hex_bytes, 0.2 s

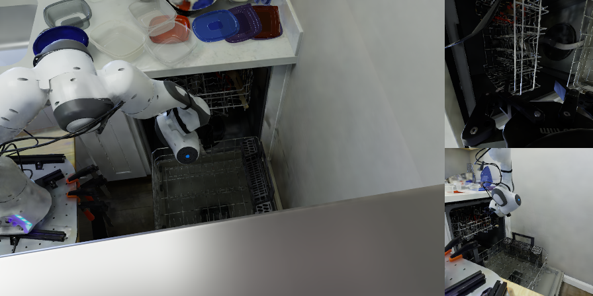R -154 1095 879, -14 50 86, 8 87 -49, 88. Camera 903, 0 83 55, 100 0 0

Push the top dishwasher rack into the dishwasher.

done
